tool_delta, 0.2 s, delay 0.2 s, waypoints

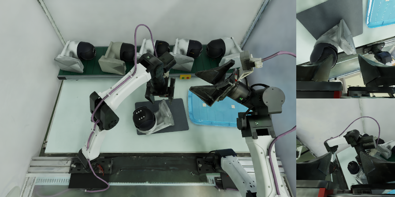R 147 487 351, -86 -25 44, 35 32 88, 86. L 48 758 432, 24 97 4, 96 -23 -17, 75. Camera 951, -2 86 51, 100 2 0

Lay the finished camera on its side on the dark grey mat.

R500500500500500500501 L494513507502495450501
